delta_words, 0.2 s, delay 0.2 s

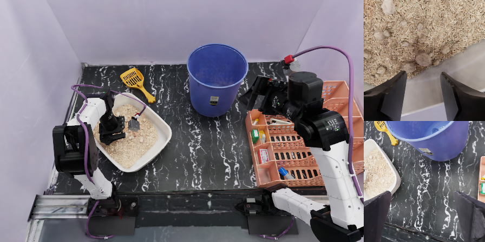R 220 598 432, -31 48 82, 92 38 13, 86. L -321 905 453, 4 100 -6, 18 -7 -98, 44. Camera 972, -1 86 51, 100 1 0

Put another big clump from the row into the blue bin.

R right 0 L left 2 down 29 away 4 tipnear 3 tipright 1 open 1
